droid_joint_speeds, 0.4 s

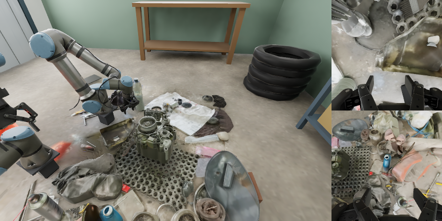R joints -73 -55 -112 -78 84 15, 374 -328 547, 47 1 -88, 0 -100 -1, 87. L joints -59 -71 -151 -55 101 52, 235 313 169, -18 8 -98, -36 -93 -1, 68. Camera 932 -418 926, -35 71 -61, 90 45 0

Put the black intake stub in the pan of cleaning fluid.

[0.00, 0.00, 0.00, 0.00, 0.00, 0.00, 0.01, 0.70, -0.38, 0.29, 0.23, -0.15, 0.52, 0.23]
